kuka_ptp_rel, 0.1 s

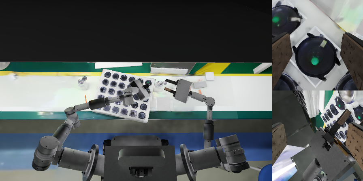R joints 94 -105 -69 -99 77 71 46, 457 -201 199, 48 82 -30, -53 0 -85, 64. L joints 40 102 -39 -80 -28 60 -22, 464 -76 78, 31 -49 -81, -85 -53 0, 50. Camera 13 31 1369, 32 -2 -95, 0 -100 2

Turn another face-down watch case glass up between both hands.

R: GRIP(64.5)
L: PTP_REL {A1 0.41, A2 0.36, A3 0.32, A4 0.26, A5 1.34, A6 -0.27, A7 -1.08}
L: GRIP(49.4)
